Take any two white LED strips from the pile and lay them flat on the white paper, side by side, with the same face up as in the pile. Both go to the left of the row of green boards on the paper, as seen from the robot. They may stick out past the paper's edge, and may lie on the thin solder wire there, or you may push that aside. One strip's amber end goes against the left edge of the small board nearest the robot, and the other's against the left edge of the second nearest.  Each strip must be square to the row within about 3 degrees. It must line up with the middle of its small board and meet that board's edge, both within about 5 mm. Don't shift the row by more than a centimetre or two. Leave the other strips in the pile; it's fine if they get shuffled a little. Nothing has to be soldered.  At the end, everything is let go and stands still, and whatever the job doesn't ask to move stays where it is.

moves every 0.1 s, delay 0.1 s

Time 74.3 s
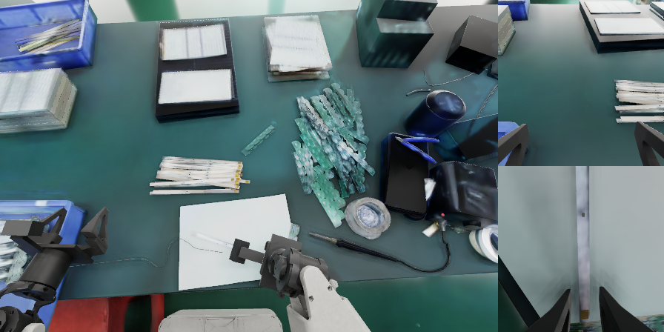C565 R513654259487598516528488595024e557617149 L414624281504535594600497497089e417613122

R496475508
R488474520503498500516
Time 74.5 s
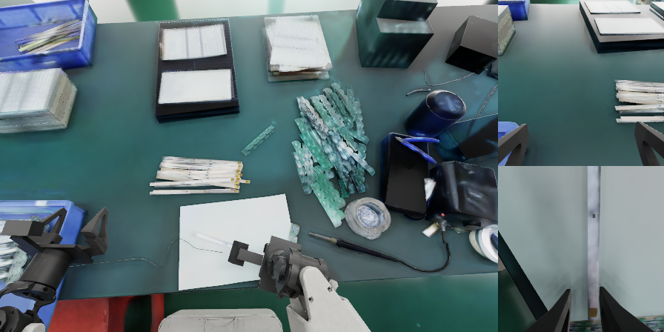C565 R512652257486598513528491595024e557617150 L414624281504535594600497497089e417613122

R480479529504496500516e487507531
R476482532504496500509e482508534
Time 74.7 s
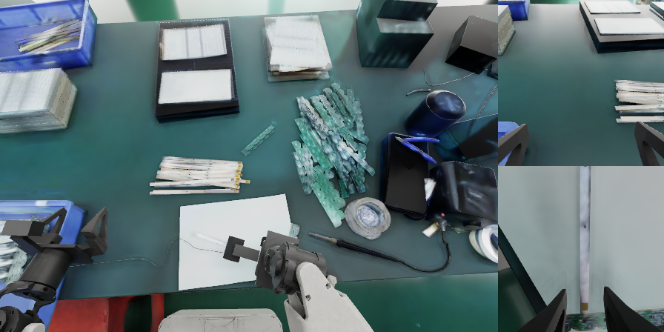C565 R510648260486598514526490596035e557618155 L414624281504535594600497497089e417613122

R482488524504498500500
R481491524503496500500
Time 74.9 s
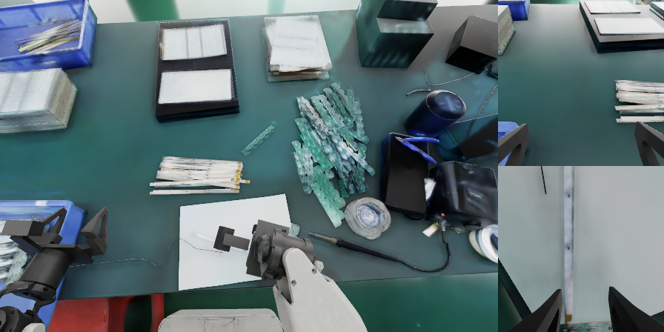C565 R503644266485598516523488597039e554619161 L414624281504535594600497497089e417613122

R478494527503495499500
R475492533504494499500
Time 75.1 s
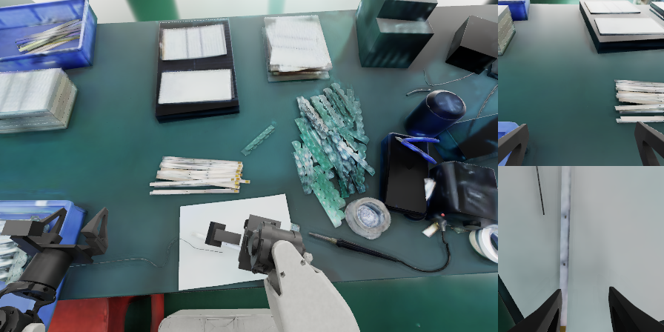C565 R501645268485598515521488597039e552620164 L414624281504535594600497497089e417613122

R481490526504496501500
R481491525504496501500
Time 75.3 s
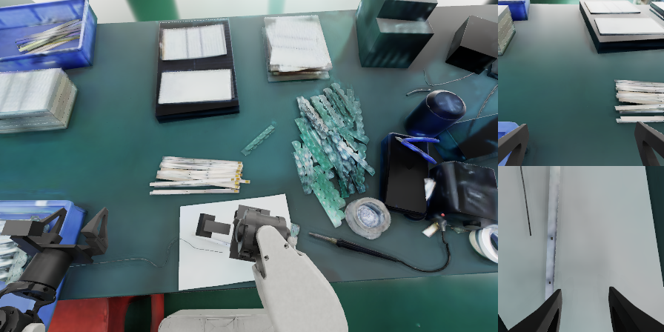C565 R496644273485597516516486598039e550620170 L414624281504535594600497497089e417613122

R478494527503495500500
R473493532503494499500
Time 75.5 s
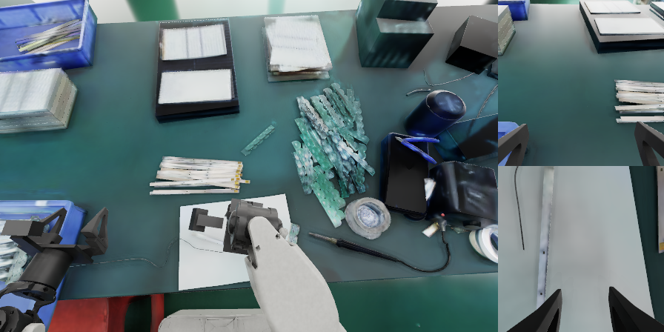C565 R493643276484597516513486598039e547620174 L414624281504535594600497497089e417613122

R480490527504496500500
R481491526504496500500
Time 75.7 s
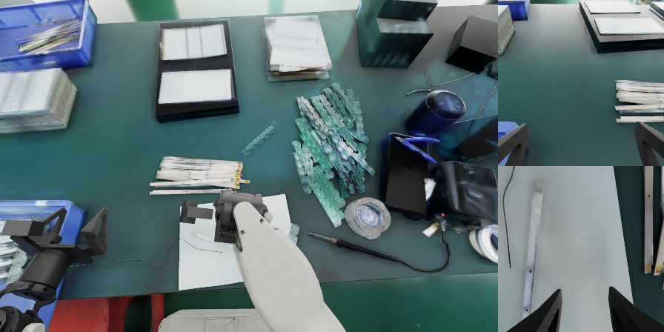C565 R487643281484597516509485598039e544620180 L414624281504535594600497497089e417613122

R477495526503495500500e494495530
R473494532503494500500e493493537
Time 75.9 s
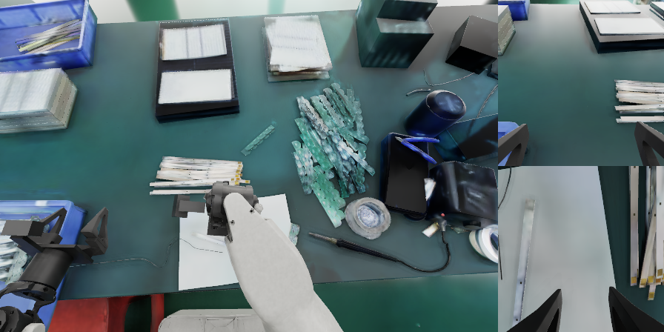C565 R483643286484597517505484599039e542620186 L414624281504535594600497497089e417613122

R483490527504496500500
R483492527504498500500
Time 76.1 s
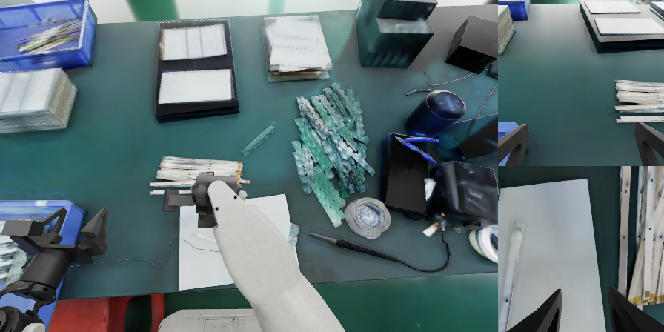C565 R478642289483597517502483599039e541619190 L414624281504535594600497497089e417613122

R478497525502497500500
R476498526502497501500e489493528
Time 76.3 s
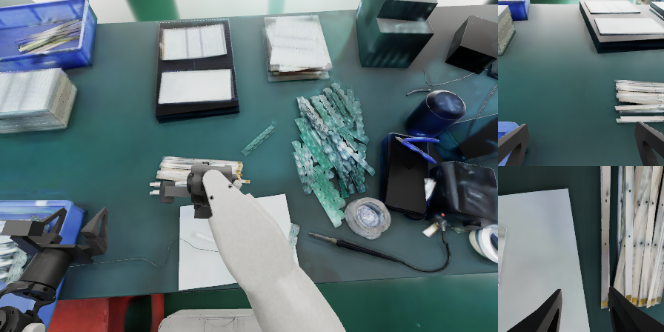C565 R476642293483597518500482598039e539618194 L414624281504535594600497497089e417613122

R478493524503498501500e493492526
R490493518
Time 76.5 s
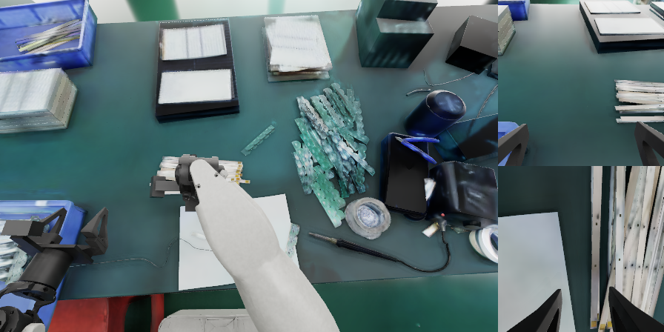C565 R470642297482597517497482598039e536617199 L414624281504535594600497497089e417613122

R496500514
R495506511
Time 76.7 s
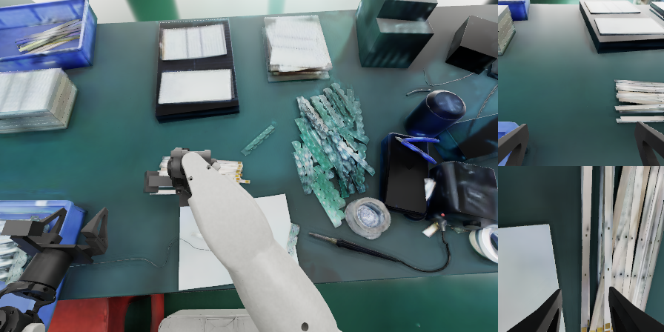C565 R468641299482597518497481598039e535616202 L414624281504535594600497497089e417613122

R495508509
R494505508e501497507
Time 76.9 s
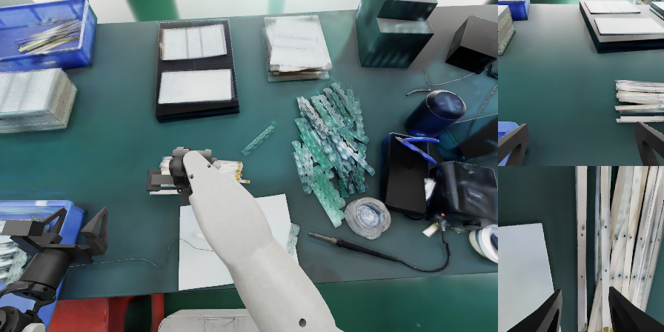C565 R468644300482597518498481598039e535616202 L414624281504535594600497497089e417613122

R495503508e503497508
R498499507
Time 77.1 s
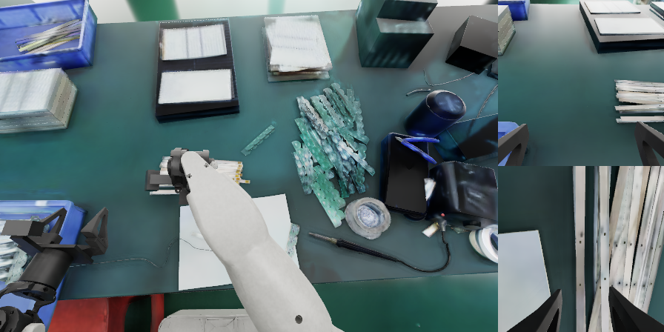C565 R466645301482597518497481598039e534616203 L414624281504535594600497497089e417613122

R502500507
R502502506
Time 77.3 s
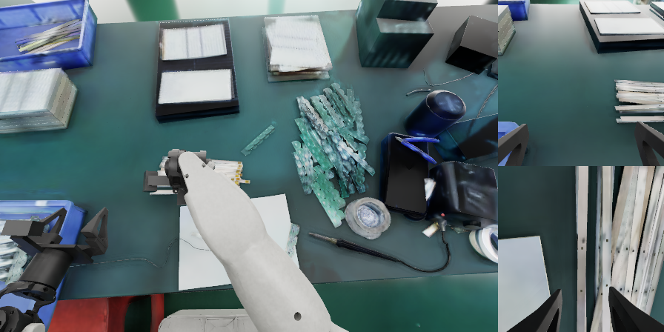C565 R465646301482597518496481598039e534616203 L414624281504535594600497497089e417613122

R501505505
R500502505
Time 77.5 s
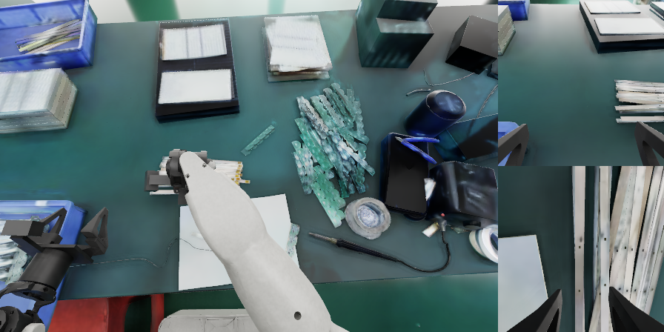C565 R466647302482597519497481598039e534616203 L414624281504535594600497497089e417613122

R500500503
R500498504
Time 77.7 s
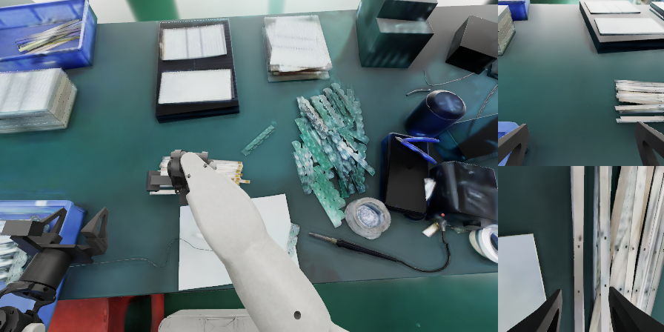C565 R466648302483597519497481598039e534616203 L414624281504535594600497497089e417613122

R500498503
R500498504
R500498504
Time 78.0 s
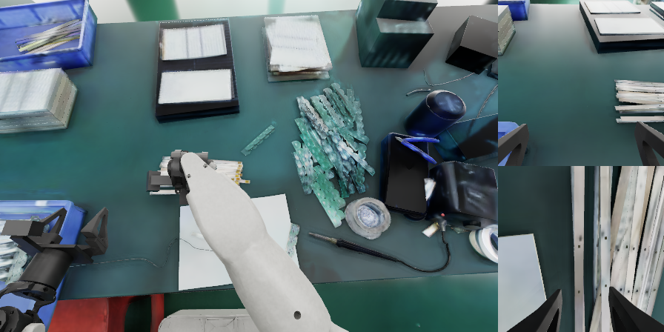C565 R466648302483597519497480598039e534616203 L414624281504535594600497497089e417613122

R500498503
R500499502
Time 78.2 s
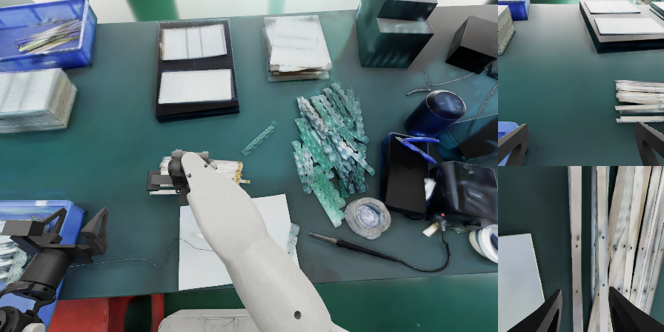C565 R466648302482597519498480598039e535616203 L414624281504535594600497497089e417613122

hold
R500506499500501500481
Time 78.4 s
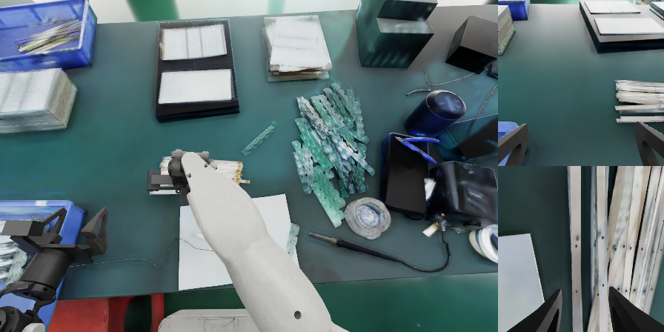C565 R466648302482596519498480598039e535616203 L414624281504535594600497497089e417613122

R500511497500502500481
R500510497500501500491
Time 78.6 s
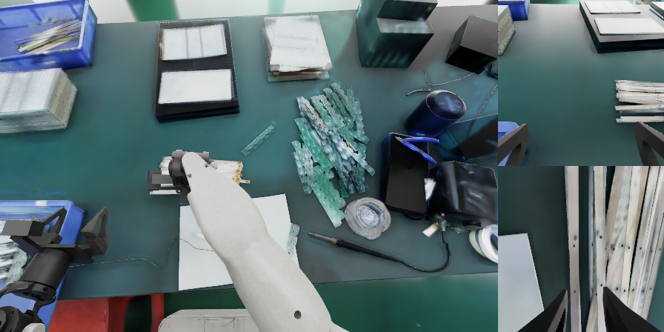C565 R467649303483596521498479598018e534616202 L414624281504535594600497497089e417613122

R499510496
R499509498500501500500
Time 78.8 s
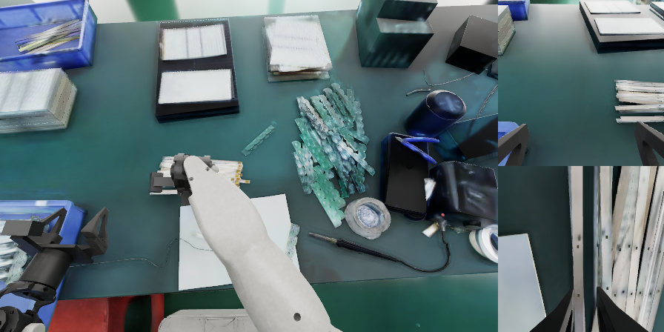C565 R467651302483596520499479598019e534617201 L414624281504535594600497497089e417613122

R498509498
R498508497
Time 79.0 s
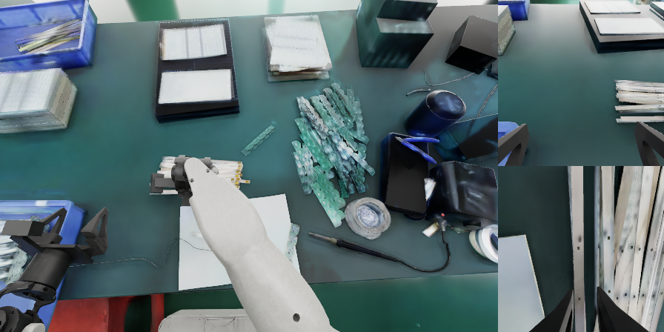C565 R467652302483596521499479598019e534617201 L414624281504535594600497497089e417613122

R499508498
R499508499
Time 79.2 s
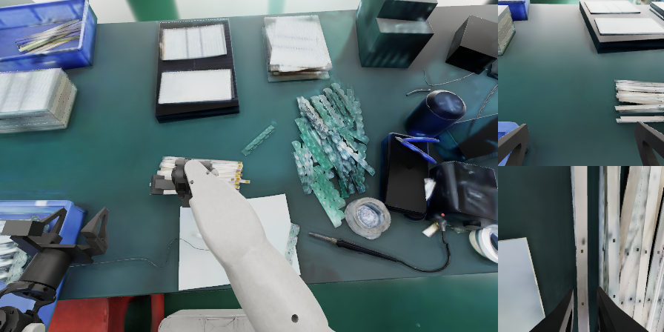C565 R467654302483596521499479598019e534617200 L414624281504535594600497497089e417613122

R499507499
R499505498
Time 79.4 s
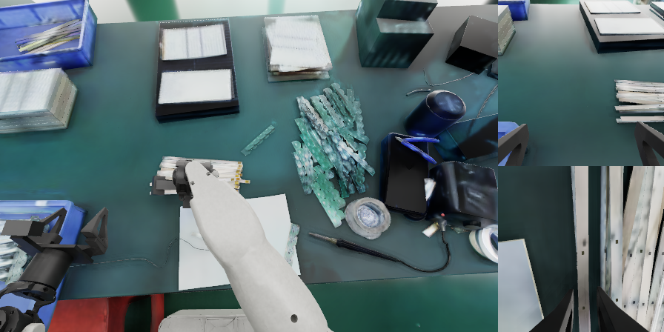C565 R467656302483596521500479598019e533617200 L414624281504535594600497497089e417613122

R499502499
hold
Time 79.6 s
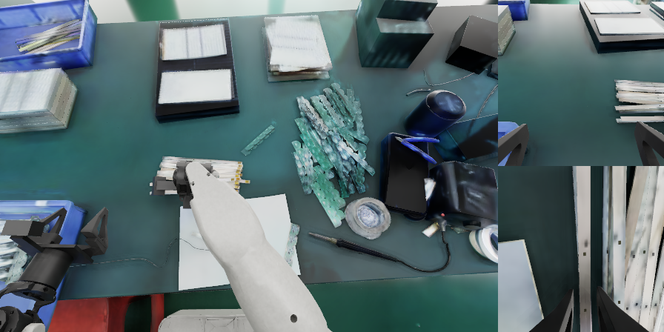C565 R467656302483596520500479598019e533617200 L414624281504535594600497497089e417613122

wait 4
R500502500
R500502500500500500495
R500502500500501500495
R501502500500501500494
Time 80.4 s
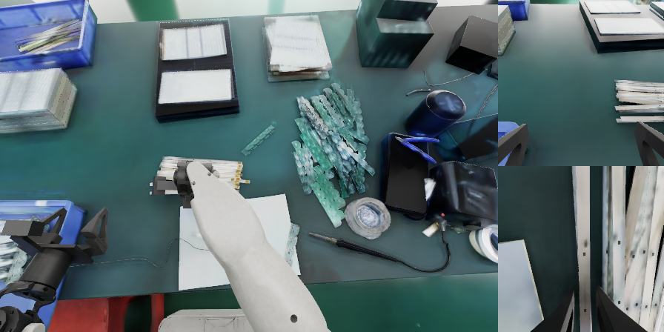C565 R467656302483596520500479598017e533617200 L414624281504535594600497497089e417613122

R501501500500500500495
R500501501500500500495
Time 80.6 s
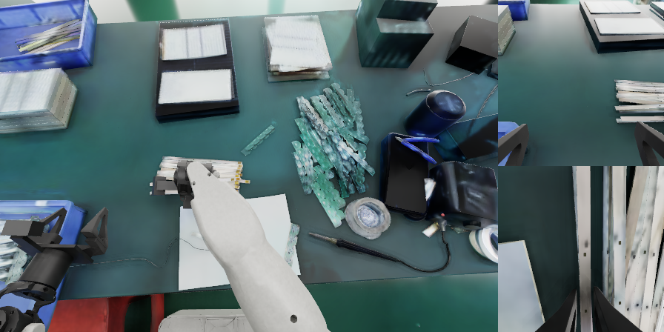C565 R467656302482596520500480598013e533617199 L414624281504535594600497497089e417613122

R501501501500500500495
R501500501500500500495
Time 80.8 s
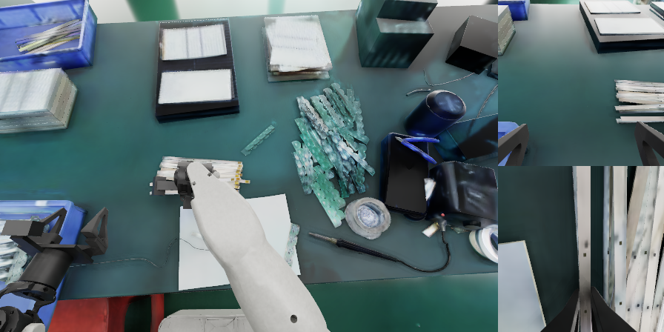C565 R466656302482596520500480598009e533617199 L414624281504535594600497497089e417613122

R501500500500500500495
R500500500500500500495
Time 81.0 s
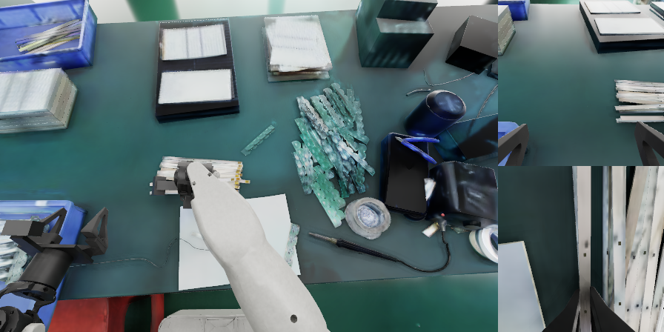C565 R466656302482596520500479598008e533617199 L414624281504535594600497497089e417613122

R500500500500500500495
R500497500500500500507
R501493500
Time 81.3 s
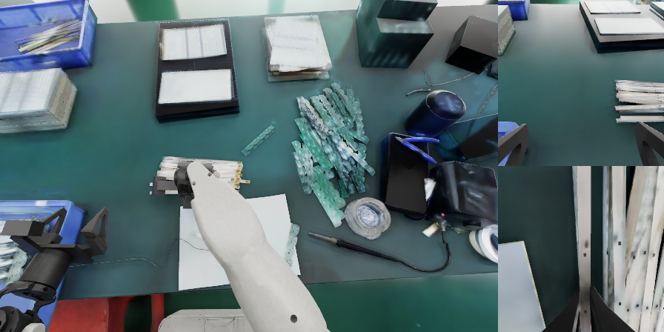C565 R466656302482596520500479598008e533617199 L414624281504535594600497497089e417613122

R500485500
R498477500
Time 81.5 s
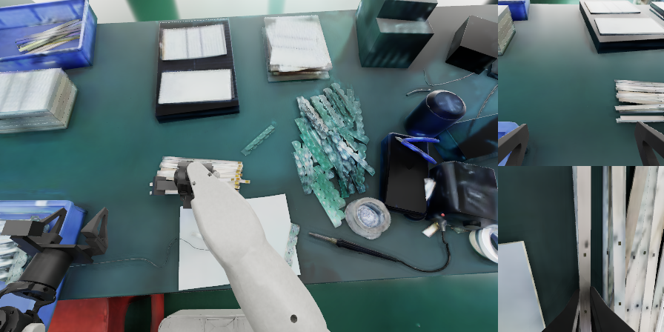C565 R466656301482596520500480598008e533617200 L414624281504535594600497497089e417613122

R500468497500502500500
R503461496501503500500
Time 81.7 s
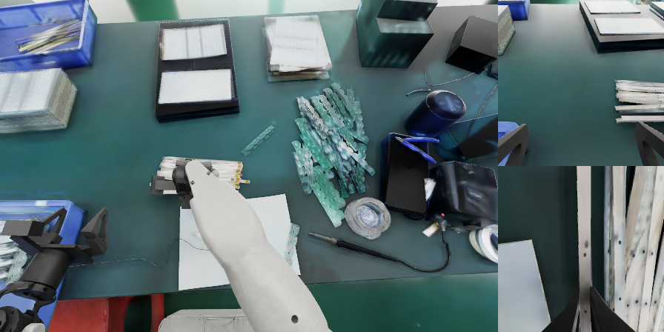C565 R467651301483597519502481598008e534617200 L414624281504535594600497497089e417613122

R509469485501505501500
R515480476501507500500
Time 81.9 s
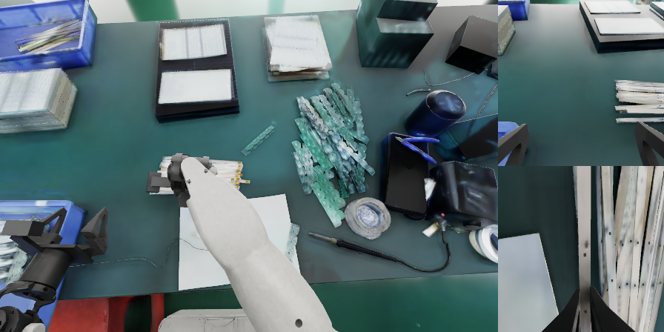C565 R467646300483596520504480598008e535617200 L414624281504535594600497497089e417613122

R518488466500507500500
R512494477499503500500
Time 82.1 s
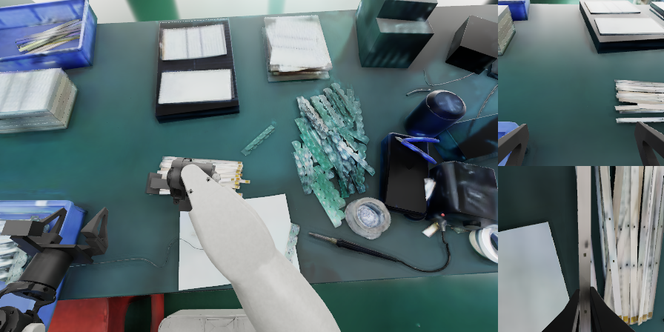C565 R470642295484596522509479597008e539617197 L414624281504535594600497497089e417613122

R511496477499503500500e499507474
R515493474500506501500e496508466
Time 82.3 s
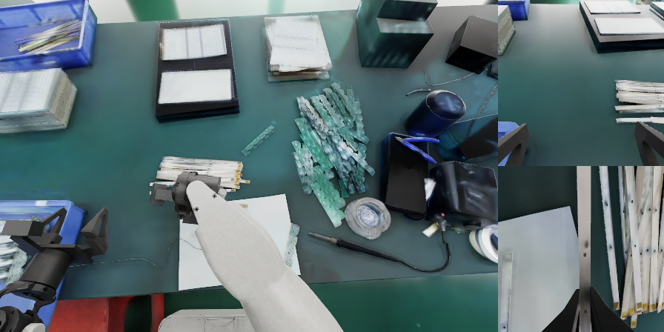C565 R474642290486597522511480597008e541618192 L414624281504535594600497497089e417613122

R513493463500507502500
R503498469498503502500
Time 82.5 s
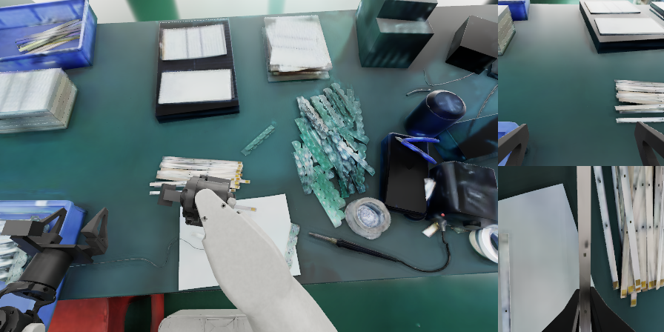C565 R478641287487596524517478596008e541620187 L414624281504535594600497497089e417613122

R511497475499504500500e492505468
R517493475501506500500e486506461
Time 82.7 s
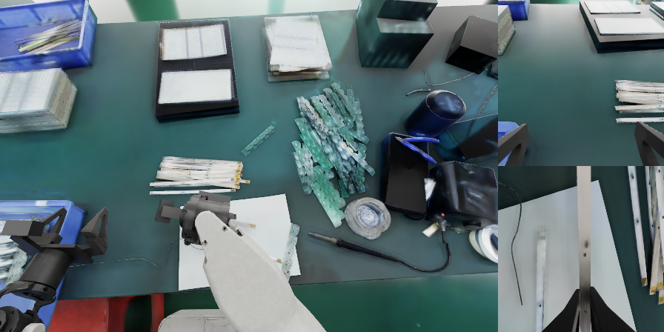C565 R481642280489597523520480596008e541621179 L414624281504535594600497497089e417613122

R514493464500507502500
R501498468498503503500
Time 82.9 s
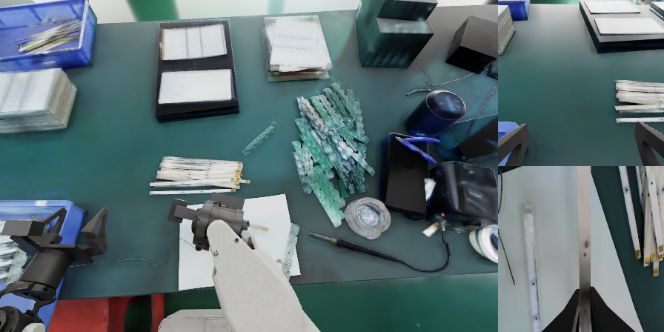C565 R485640277490596526525477594008e540622174 L414624281504535594600497497089e417613122

R508498474e483502465
R515494476e479501460
